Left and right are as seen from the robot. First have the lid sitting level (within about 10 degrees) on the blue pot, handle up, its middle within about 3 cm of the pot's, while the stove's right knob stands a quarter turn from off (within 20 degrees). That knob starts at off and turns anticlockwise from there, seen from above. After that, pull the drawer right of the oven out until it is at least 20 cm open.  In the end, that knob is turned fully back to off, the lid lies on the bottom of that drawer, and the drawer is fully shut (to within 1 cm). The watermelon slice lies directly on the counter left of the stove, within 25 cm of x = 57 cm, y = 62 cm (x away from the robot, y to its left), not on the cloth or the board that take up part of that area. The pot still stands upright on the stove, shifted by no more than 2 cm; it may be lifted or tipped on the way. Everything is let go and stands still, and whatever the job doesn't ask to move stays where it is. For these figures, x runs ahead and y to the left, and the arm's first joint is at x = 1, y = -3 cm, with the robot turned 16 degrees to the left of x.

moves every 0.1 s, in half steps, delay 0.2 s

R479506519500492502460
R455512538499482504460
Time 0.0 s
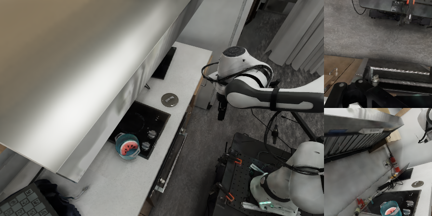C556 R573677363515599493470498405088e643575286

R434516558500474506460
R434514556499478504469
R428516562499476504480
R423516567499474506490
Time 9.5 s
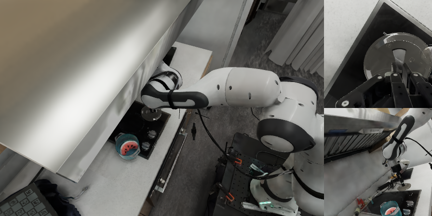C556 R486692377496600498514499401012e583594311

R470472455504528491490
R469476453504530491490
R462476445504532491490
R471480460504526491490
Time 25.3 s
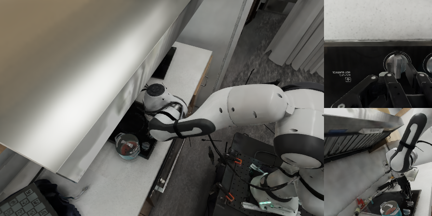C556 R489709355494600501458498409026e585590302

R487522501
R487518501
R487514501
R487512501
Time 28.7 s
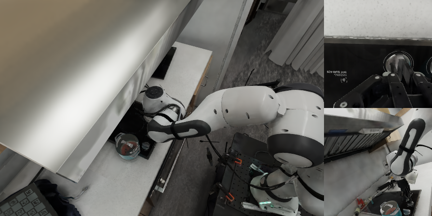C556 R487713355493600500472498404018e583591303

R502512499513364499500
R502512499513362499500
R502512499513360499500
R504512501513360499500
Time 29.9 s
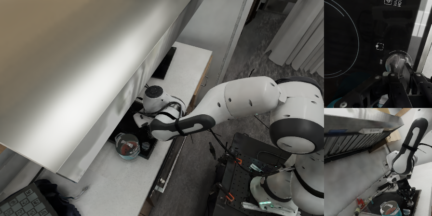C556 R487713355493600499597506475018e586591310

R504512501504494501500
R504512501
R504512501
R504512501
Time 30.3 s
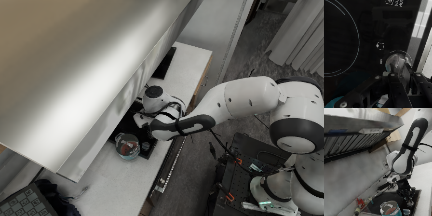C556 R487713355493600499597506477018e586591310

R504486501502498500515
R506462501502498500515
R508426500502510500512
R510390501502520500500
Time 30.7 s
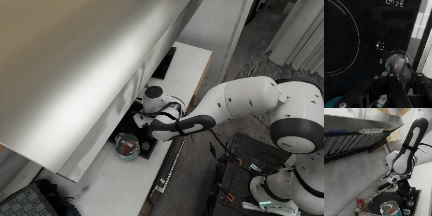C556 R487713355493600500597506477025e586591310

R515364500500536498500
R516352500500548498500
R528368511500554498500
R537390524500558498500
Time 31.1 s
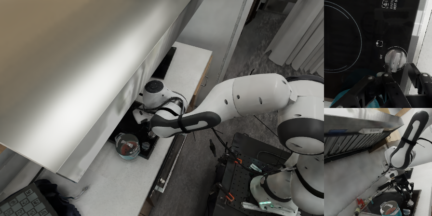C556 R488700355493600500594506466033e591588308

R555424543500558498500
R567448554499560498500
R557466543499546498500
R561474542499544498500
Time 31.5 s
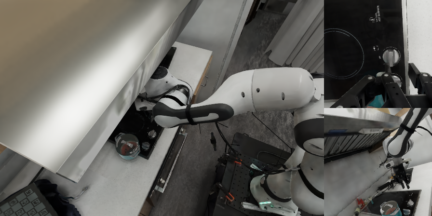C556 R492689360494600501583506445033e596584306

R565478543499546498500
R560476534498540500500
R566474540498542500500
R569474544498546500500
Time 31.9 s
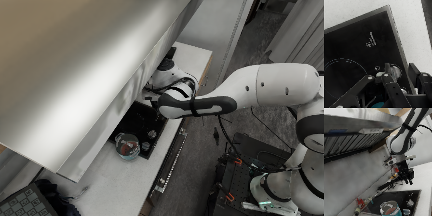C556 R501688370496600502568504427033e599583307

R561474534498540500500
R564474539498542501500
R568474542498546501500
R560474534498540501500
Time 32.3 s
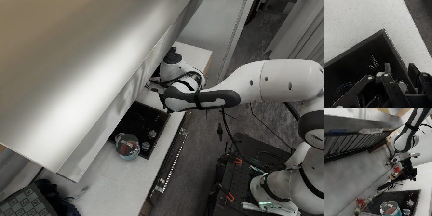C556 R508688377497600503555504417033e601583308

R563474537496544501500
R564474539496546501500
R554474530496540501500
R559474536497544503500
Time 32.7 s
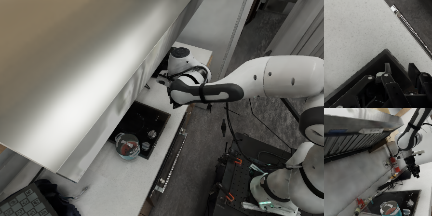C556 R518688386499600503536503407033e603582309

R562474540497546503500
R554474532497542503500
R557474535495544503500
R561476538496546501500
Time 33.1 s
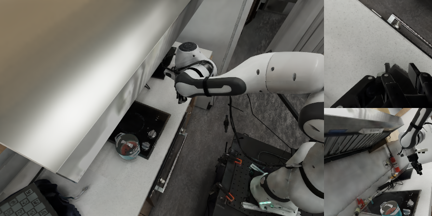C556 R526688394499600503518503402033e605582310

R552474532496540501500
R554474539496542501500
R555474545497546503500
R544474540497542503500
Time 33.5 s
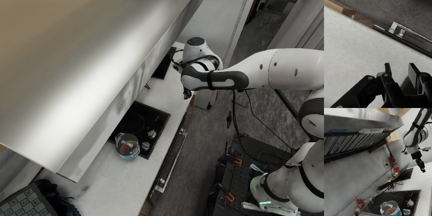C556 R535688401501600502499502400033e606582312

R546478547497544503500
R546480553496548501500
R536482546496540501500
R538488555495542503500
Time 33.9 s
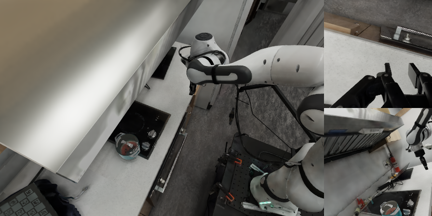C556 R544687408500600502479502402033e608582314

R540492562495544503500
R535494556495540503500
R540496564495540505500
R541498568494542509500
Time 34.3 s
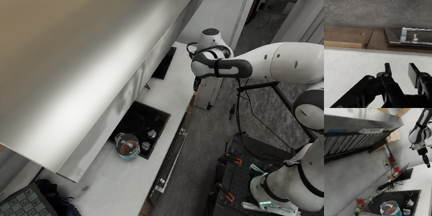C556 R552688416500600500461500408033e608583317

R539498568491540510500
R541500572491540510500
R540504576491542510500
R535504573493540511500
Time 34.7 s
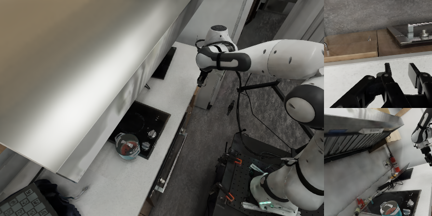C556 R560690425495600498446496416033e607586322

R537506575493540511500
R536508577491540512500
R535506575491540510500
R536506579491540510500
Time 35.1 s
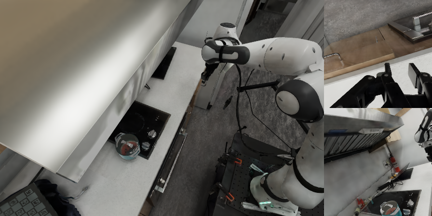C556 R568694435489599496431490428033e607590329

R537506582493540511500
R532504578493538511500
R535506581493540511500
R535506583491540512500
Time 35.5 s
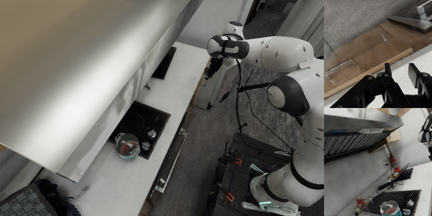C556 R575697444484599496421485440033e607594335

R533504581491538510500
R535506583491538510500
R536506585493540511500
R531504582493538511500
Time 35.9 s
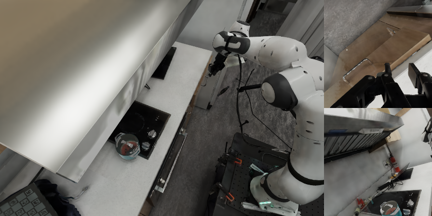C556 R584701455477597496412478458033e609601344

R533506583493538513500
R534506585491540512500
R531506582491538510500
R529516582493540513500
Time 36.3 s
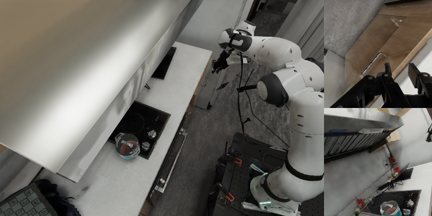C556 R591705464472596498407472474033e612608350

R523524582492542515500
R512520567493536513500
R505532561493538513500
R500542556492542515500
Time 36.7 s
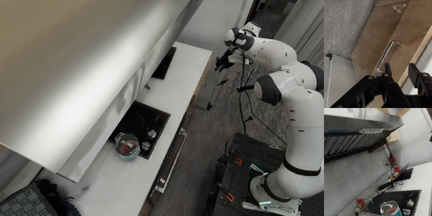C556 R599711475466594501406466496033e616619358

R491530545493534511500
R486540540495534511500
R482542539498534510500
R479542536499534510500
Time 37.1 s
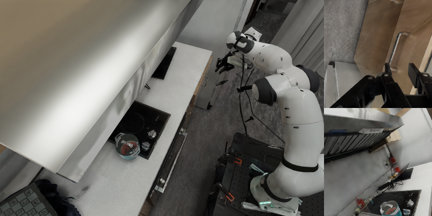C556 R601720479462592502409462513033e619626362

R480530530500528508500
R481522526500524508500
R482512522500522506500
R482506520500520506500
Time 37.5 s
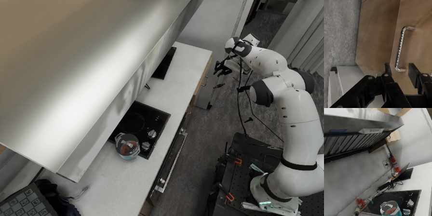C556 R601729481459591505412459526033e619631364

R483504518501516504500
R482502516501514504500
R483500516503514505500
R483500516503514505500
